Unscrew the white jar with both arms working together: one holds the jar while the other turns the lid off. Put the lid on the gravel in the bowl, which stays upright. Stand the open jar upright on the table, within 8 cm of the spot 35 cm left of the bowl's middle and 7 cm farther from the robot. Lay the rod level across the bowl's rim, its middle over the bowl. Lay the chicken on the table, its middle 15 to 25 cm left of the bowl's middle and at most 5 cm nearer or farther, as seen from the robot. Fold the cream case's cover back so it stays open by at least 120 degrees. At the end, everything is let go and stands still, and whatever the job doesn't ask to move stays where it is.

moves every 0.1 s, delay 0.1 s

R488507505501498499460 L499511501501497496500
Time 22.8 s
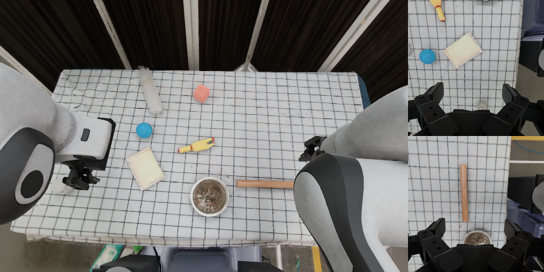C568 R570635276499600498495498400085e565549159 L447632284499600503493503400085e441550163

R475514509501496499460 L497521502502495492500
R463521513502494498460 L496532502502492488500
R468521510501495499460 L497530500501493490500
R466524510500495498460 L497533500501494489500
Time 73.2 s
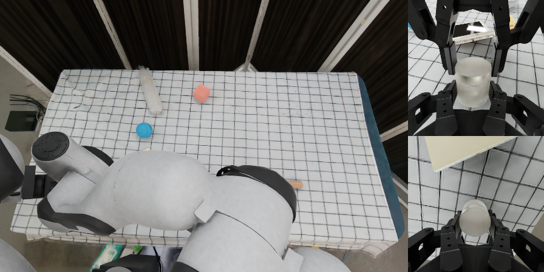C568 R406690282471596495525503403043e521579245 L404699282579560517520501402045e425566255

R503489502515452502490
R503490502517447502490
R502493502521437503490
R503492502519443503490
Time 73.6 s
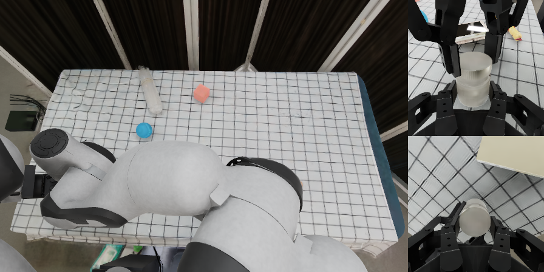C568 R406688283471596495572518434043e524580248 L404699282579560517520502402045e425566255

R504491500514454503490
R503495498516448502490
R502499497519437503490
R501504495522428503490
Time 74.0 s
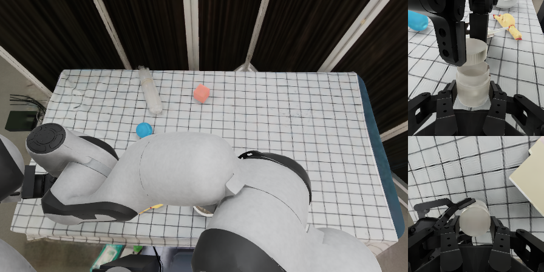C568 R407683284471596496595528483043e528580251 L403699282578560517520502402045e425566255

R500507494523424504490
R499509494516445503490
R498509494509466502490
R498508493505482501490
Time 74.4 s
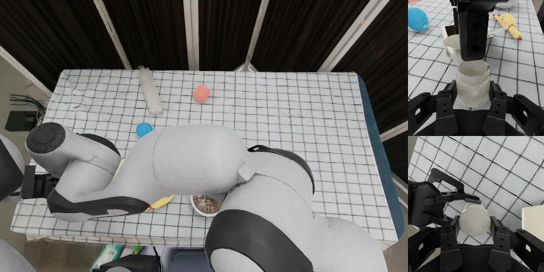C568 R408683285471596496584527546043e531582254 L403699282578560517520502402045e425566255

R497507493503489500490
R497506493502493500490
R497505493502494500490
R497505495501496500490
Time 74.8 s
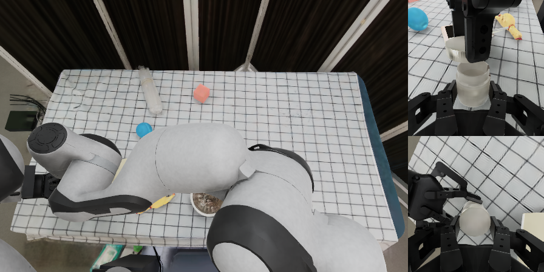C568 R408684284471596495579527555043e531582255 L403699282578560517520502402045e425566255

R498504496
R499503498
R499501499
hold
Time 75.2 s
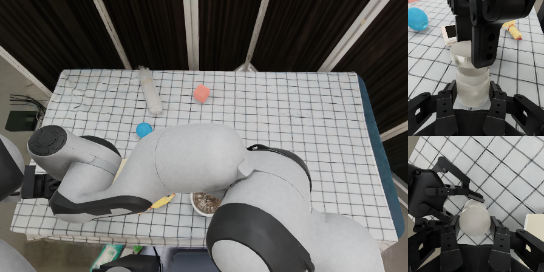C568 R408685283471596495578526557043e531583256 L403699282578560517520502402045e425566255

hold
hold
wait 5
R512491500500506499490
R524482500499512497490
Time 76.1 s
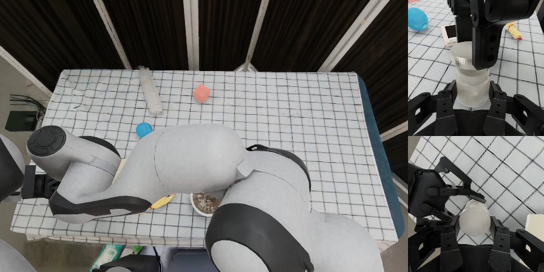C568 R407685283471596495577526557043e531583255 L403699282578560516519502402045e425566255

R534476499499516496490
R548480496498518495490
R558487493498518495490
R564495490498519495490
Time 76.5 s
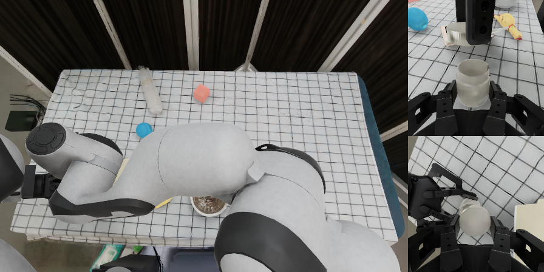C568 R412680284473596498585525547043e534577253 L403699282578560516519502402045e425566255

R555499489498515496490
R555501488498515496490
R556501488497516496490
R559501488497518496490
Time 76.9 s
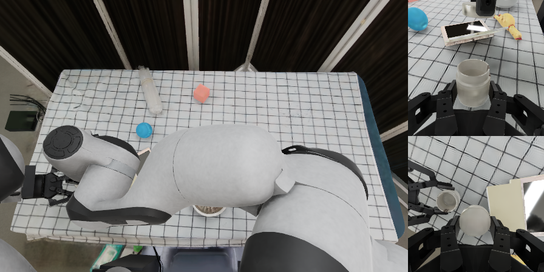C568 R426680284477597500591522534043e541569249 L403699282578560516519502402045e425566255

R551500489498515497490
R553500488499516497490 L503500500500500497490
R555500487498517497490 L507500500500500495490
R560501486498519497490 L510501500501500492490
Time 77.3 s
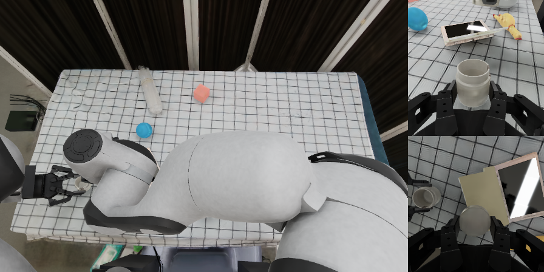C568 R438680283480598501596520521043e545563244 L404699282578560516519501402045e425566255

R552500488499515497490 L510500501501500492490
R554501489499516496490 L511501502502500490490
R555501488498517496490 L510500504503500489490
R559502488498519496490 L510500505504499488490
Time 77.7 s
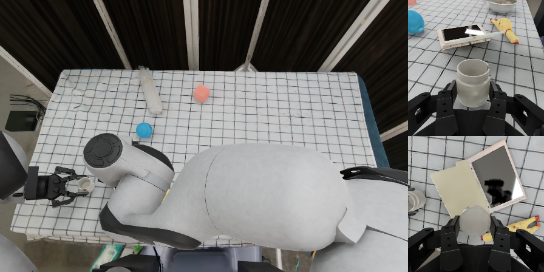C568 R450680281483598501598517507043e550557238 L407699281581556515519499402045e425567256

R551502489499516497490 L506500506504499490490
R553503490500516496490 L505501508504499490490
R556504489499517496490 L506501509505498490490
R560504488499519496490 L508501510505498489490
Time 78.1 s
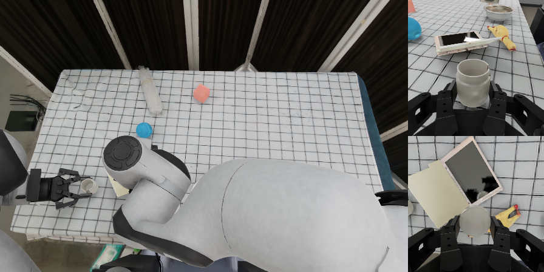C568 R462680280486599501599514494043e553552231 L410699280585550515518499402045e423569258

R553504490500516496490 L506501510505498490490
R555504491500516496490 L506501510504499489490
R557505490500516495490 L506500510505499489490
R562506490500518495490 L507501510505498488490
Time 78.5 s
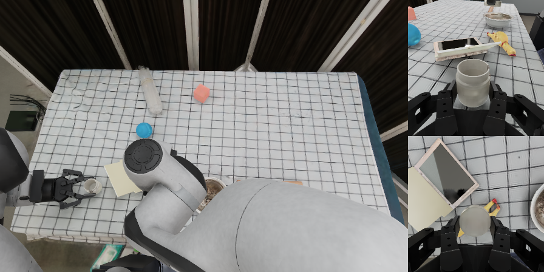C568 R473681278488599501597512478043e554548223 L413700280588544516518499402045e421571259

R554506492501514495490 L505501510505498490490
R556506493501514495490 L503502509504498491490
R558506493501515495490 L501503510504498493490
R564506493500516495490 L501503510504498493490
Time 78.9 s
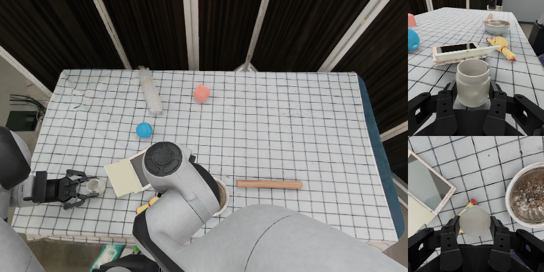C568 R485681277491600500593508464043e554545213 L416700280591538516518499402045e419574261

R556506494501513495490 L500502510504498494490
R559506494501514494490 L499503510504498494490
R561507493500515494490 L498503510504498495490
R566508492499517494490 L497504510504498495490
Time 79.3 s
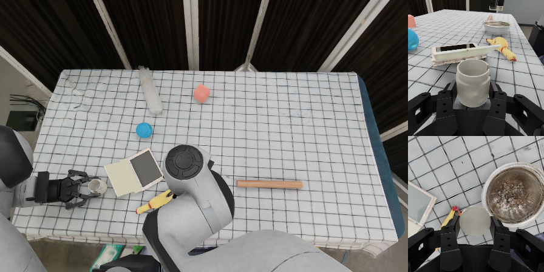C568 R496682276494600501588506452043e552544205 L416702280592536516518499402045e418576262

R557508492499514494490 L497503509503498496490
R548520492499510495490 L497504509503498496490
R539530492499508496490 L498505509503498496490
R531532493499507497490 L498504510504498496490
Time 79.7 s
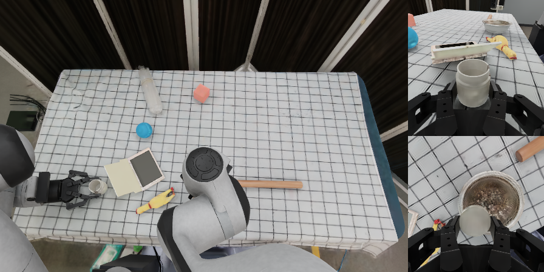C568 R508684275498600501582502443043e552543201 L416703280592536516518498402045e418577263

R522536494499506499490 L498503510504498496490
R514536494498505500490 L497502510504498496490
R509535493498504501490 L497501509504498496490
R506532492497504502490 L497500509504497496490
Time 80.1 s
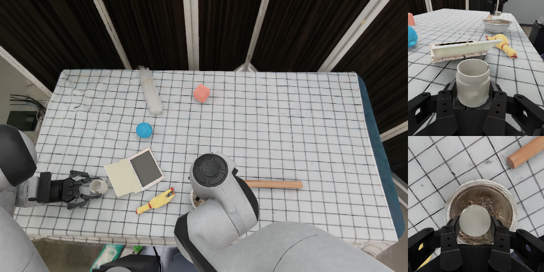C568 R514691276501600502582500442043e555544209 L416704280592536516518499402045e417578263

R505524492497505502490 L498500507503498496490
R505520493497505502490 L498500505502499497490
R504517495498504501490 L499500503
R504516496499504501490
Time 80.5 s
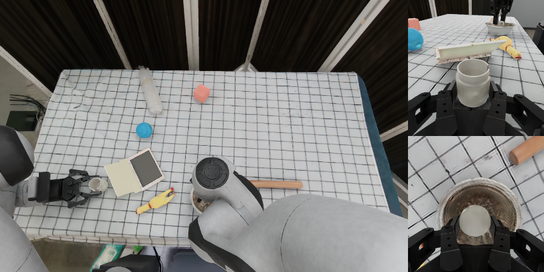C568 R514697275501600501581500442043e559546220 L415704282593532519520501402045e415580264

R503516495499504501490
R502516494498504501490
R502516493498504501490
R502513494498503501490
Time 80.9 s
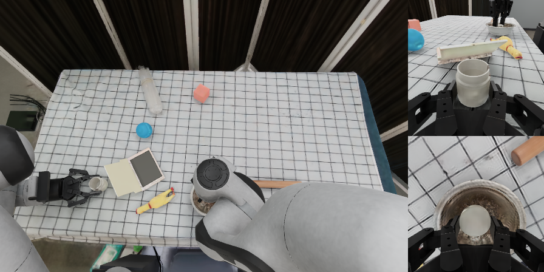C568 R514701275500600501581500441043e561548224 L415704283593532519519501402045e415581264

R502510494499503501490
R502508494499503501490
R503506494499503501490
R503505494499503500490
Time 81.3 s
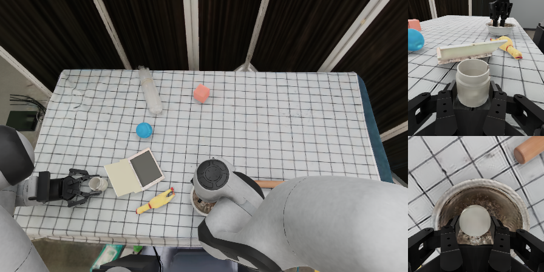C568 R514702275500600501581500442043e561549227 L415704283593532519519501402045e415581264

R503505495499504500490
R503504495499503500490
R502503495
R502502496
